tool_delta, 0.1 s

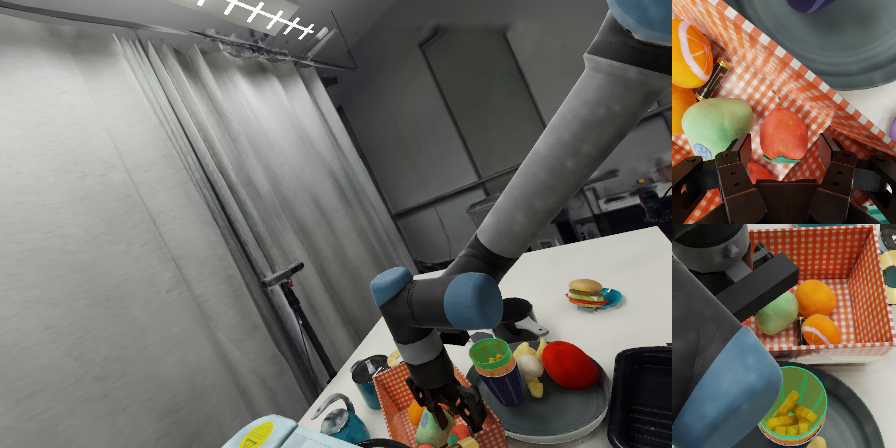R 27 448 491, 0 100 0, 63 0 -77, 60. Camera 517, -3 6 100, 90 43 0

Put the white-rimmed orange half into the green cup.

R501500495500500500499
